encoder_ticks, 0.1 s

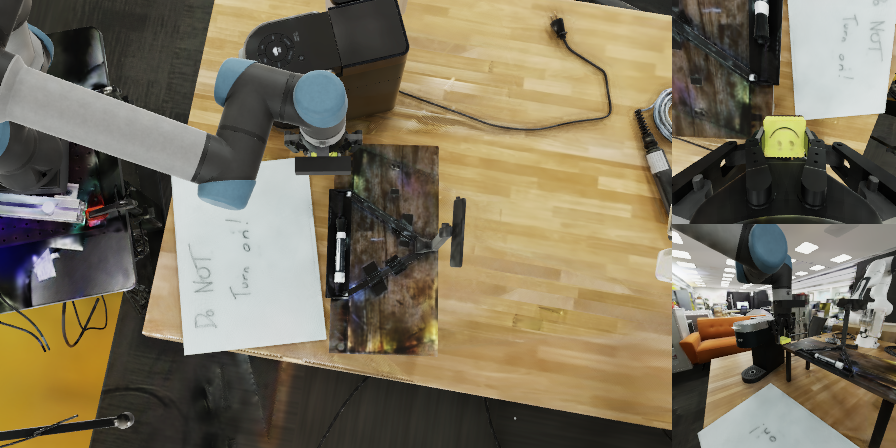R joints -198 -69 91 -111 -90 74, 623 -60 246, 0 0 -100, -100 3 0, 45. Camera 633 -402 1479, 1 16 -99, 100 -4 0
-204,1257,3085,781,1025,2888,45

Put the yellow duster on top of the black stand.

-202,1388,2899,836,1025,2913,5
